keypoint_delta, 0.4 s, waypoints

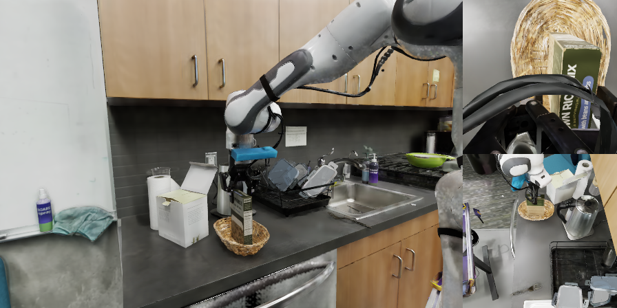R 24 238 720, -1 100 -1, -92 -1 -39, 61. Camera 523, 0 12 99, 100 3 0

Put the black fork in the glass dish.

R520424508505500502497500497
